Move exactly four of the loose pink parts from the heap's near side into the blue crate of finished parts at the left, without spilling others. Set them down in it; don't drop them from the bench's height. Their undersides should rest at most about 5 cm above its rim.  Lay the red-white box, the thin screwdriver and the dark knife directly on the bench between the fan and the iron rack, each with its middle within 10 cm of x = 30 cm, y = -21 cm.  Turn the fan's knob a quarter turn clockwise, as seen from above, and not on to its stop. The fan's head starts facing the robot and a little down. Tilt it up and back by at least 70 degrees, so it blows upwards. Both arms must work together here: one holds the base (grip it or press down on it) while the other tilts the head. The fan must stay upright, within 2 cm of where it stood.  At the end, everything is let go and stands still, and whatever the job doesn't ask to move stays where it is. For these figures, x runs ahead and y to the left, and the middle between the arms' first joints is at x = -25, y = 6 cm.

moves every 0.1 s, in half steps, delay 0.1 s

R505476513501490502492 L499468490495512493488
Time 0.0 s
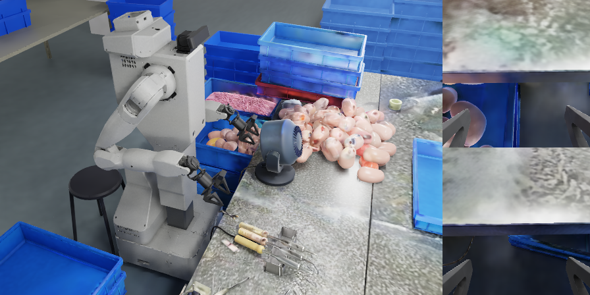C534 R506797583572563472465498406089e368775638 L549796703574563476467502406089e406774749

R513450525503478503492 L498436482490524484488
R523436534503472503486 L502418476489532481481
R530432532501472502491 L498430477492532484488
R536446540499472503488e495470236 L500446458491532486482
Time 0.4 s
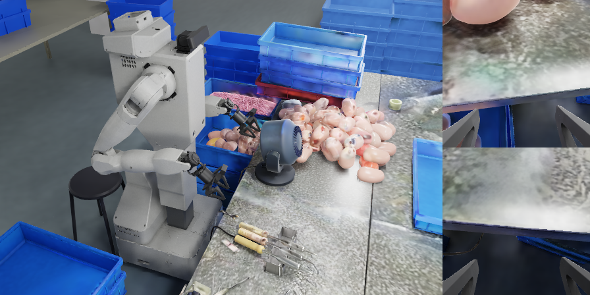C534 R508791588572567483477500403074e367775628 L549783698574553459452500412068e409773757

R535456549498468507493e510454208 L505458447491532486489
R542460564497462510490e536444192 L511470435489532487485
R548462574497458510494e563442195 L518476426490532489491
R542466564497464510500e567442223 L517484452495520491495e561514527
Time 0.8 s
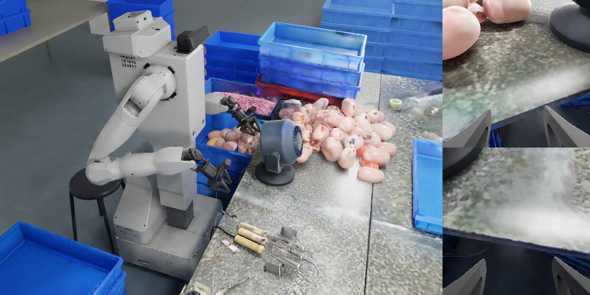C534 R512787592574567490486501401060e367774607 L549777688567545440434498425046e417773767

R544470569495462510494e585444240 L519486451495520491492e563514522
R548472574496460512494e604442252 L517490441493524492492
R541476562495464510500e600442281 L516490450494520494495
R544476558493464509494e611448307 L521484452495518491491
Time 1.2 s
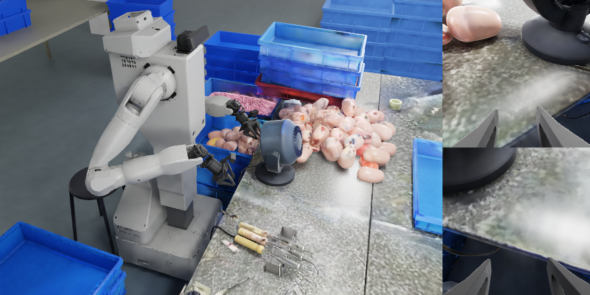C534 R516784601573569500498502400053e373771585 L551776676558540429423497436036e428776770

R546478558493464509494e622448325 L518488438493524492491
R539480543494472506500e606452356 L515490448494520494495
R543480538493474505495e603460384 L523486458495516491492
R543480536492476503495e600466405 L517488453495518491492
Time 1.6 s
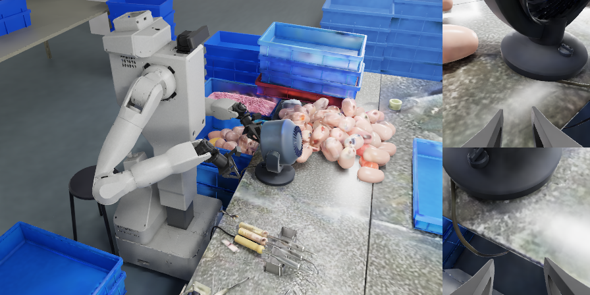C534 R521782610569572510513501401046e386766565 L553775666549534420415497447025e439780770

R541478532494480502500e593472426 L513488448494520494495
R533480520497486499500e572472440 L517488475496510495500
R531480514497490499494e561474451 L514490480498508494491
R527480505497492497494 L508494476498510494491
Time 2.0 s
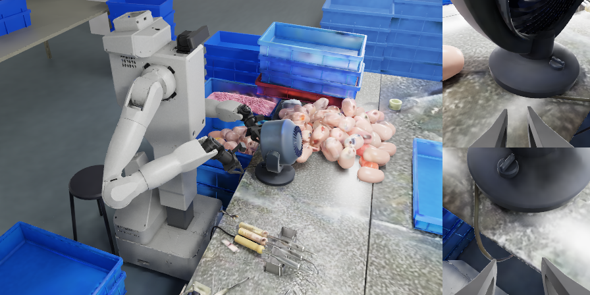C534 R525781616565574517524501403041e398761553 L555774659542530415411498455017e447782769

R525480506497494497500 L508494474496510495495
R517486513 L510490481496508495500
R514492514501496497500e537474466 L508494482499508496500
R515490514501494497500e539462454 L507494483499508496500
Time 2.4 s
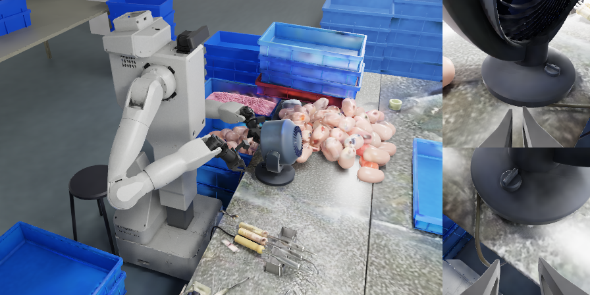C534 R528780618565574518527500404036e404759549 L555773655537528412408499461009e451782768

R519484500499494496500e540458452 L507492485497506497500
R528476488495498493500 L507492485497506497500
R517484500 L506494487
R507494508e520486484 L506494492
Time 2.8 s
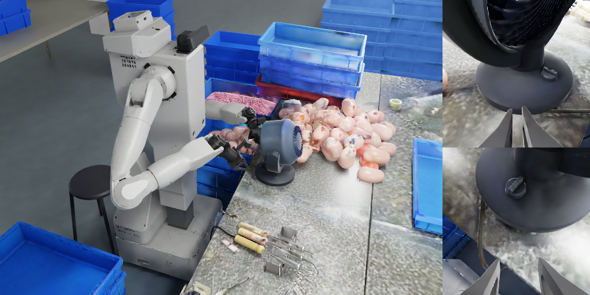C534 R530779618565574520530499405036e409754543 L556773652534527410407499464009e455783767

R505496507e515484484 L504494499
R509486497 L502496499
R516482490 L502496499
R508490499 L502496499
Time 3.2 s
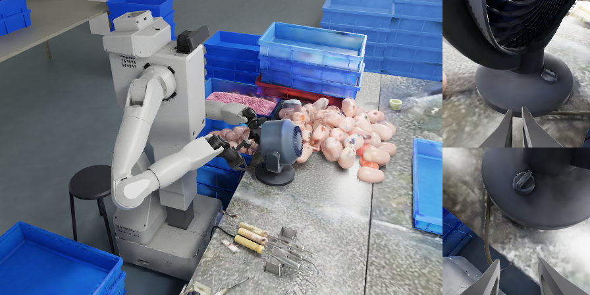C534 R529780619563575521531500405036e411752541 L556773651534526410406500465009e455783767

R505494502
R503494503
R503496501
hold
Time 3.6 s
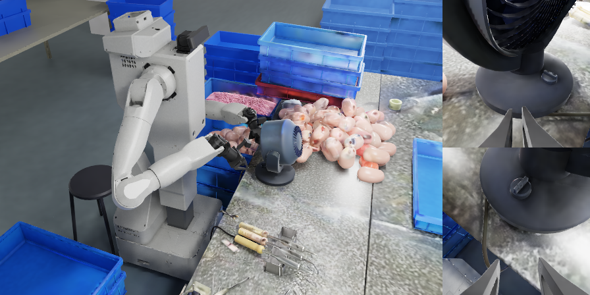C534 R530779619564574520531499405036e411752541 L556772651534526410406500465009e456783767

hold
hold
hold
hold
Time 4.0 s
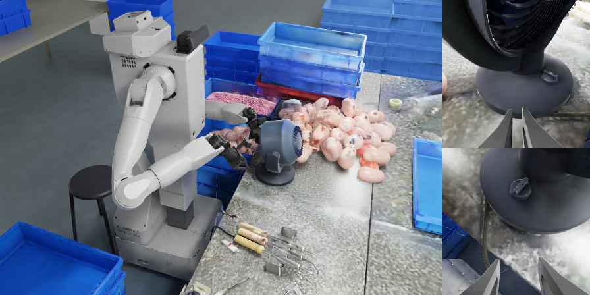C534 R530779619564574520531499405036e411752541 L556772651534526410406500465009e456783767

hold
hold
hold
hold
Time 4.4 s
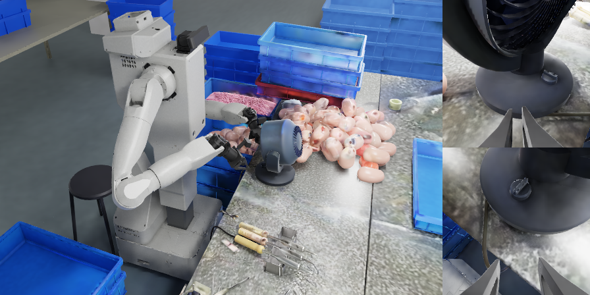C534 R530779619564574520531499405036e411752541 L556772651534526409406500465009e456783767

hold
hold
hold
hold
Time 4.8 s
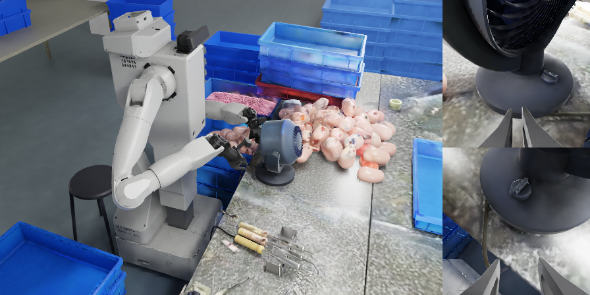C534 R530779619564574520531499405036e411752541 L556772651534526409406500465009e456783767

hold
hold
hold
hold
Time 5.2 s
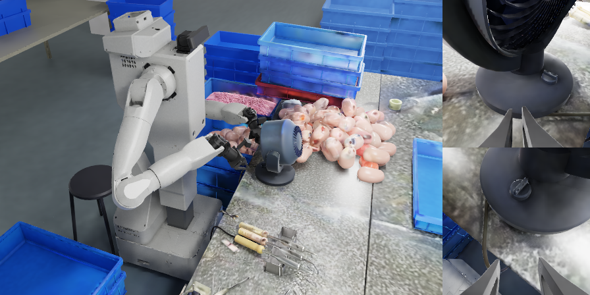C534 R530779619564574520531499405036e411752541 L556772651534526409406500465009e456783767

hold
hold
hold
hold
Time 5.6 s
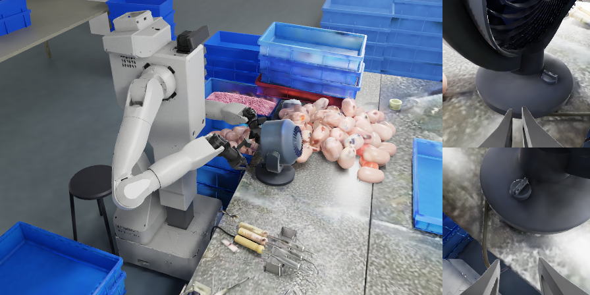C534 R530779619564574520531499405036e411752541 L556772651534526409406500465009e456783767

hold
hold
hold
hold
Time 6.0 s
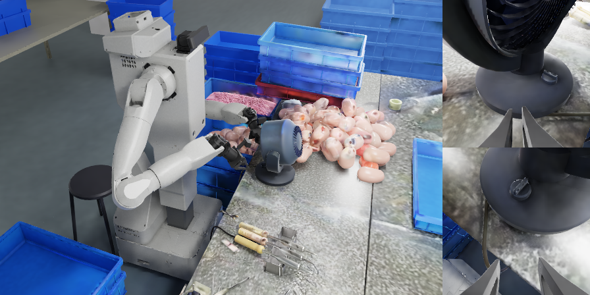C534 R530779619564574520531499405036e411752541 L556772651534526409406500465009e456783767

hold
hold
hold
hold
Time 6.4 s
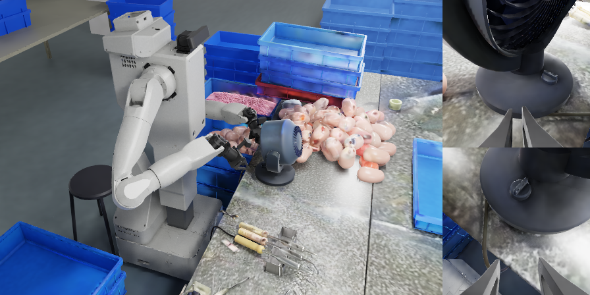C534 R530779619564574520531499405036e411752541 L556772651534526409406500465009e456783767

hold
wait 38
R514498503504498492500 L510508480
R529498509508498482500 L522518460
R535500509509498478500e507480485 L528522447
